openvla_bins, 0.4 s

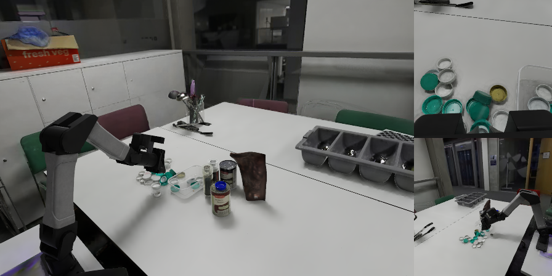R -198 147 1083, 41 16 90, 89 14 -44, 14. Camera 640, -6 -91 -41

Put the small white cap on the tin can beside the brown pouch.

127 137 133 128 129 128 48
